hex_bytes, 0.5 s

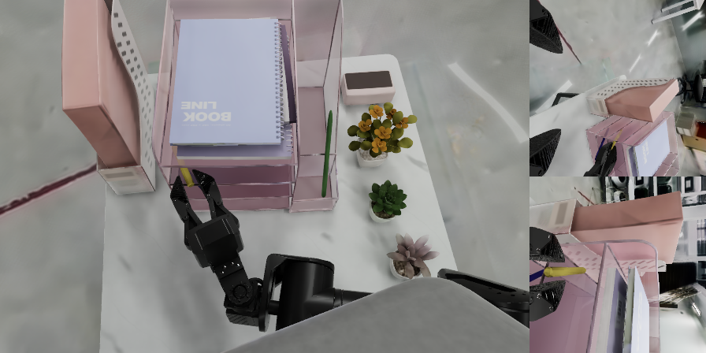R -137 725 321, -42 19 89, 90 -1 43, 23. L -427 511 77, 21 59 78, 97 1 -26, 92. Camera 885, 0 91 41, 100 0 0

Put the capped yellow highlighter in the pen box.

7FB80080780680A809F4D800800800800800800000
